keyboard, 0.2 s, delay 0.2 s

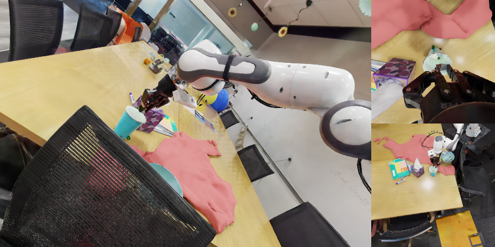R 44 293 766, -11 99 10, -64 0 -77, 25. Camera 453, 25 28 93, 75 -66 0

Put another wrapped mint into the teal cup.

> s1 x25
